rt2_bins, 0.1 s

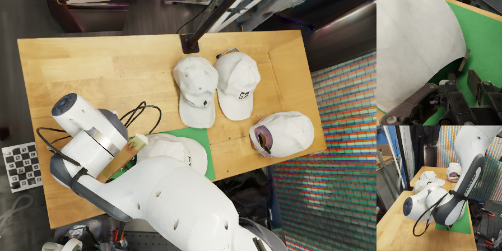R 386 152 22, -32 -61 -73, -80 58 -14, 19. Camera 383 292 886, 19 -35 -92, 15 -91 38

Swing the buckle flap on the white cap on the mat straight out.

0 128 128 128 128 129 127 202
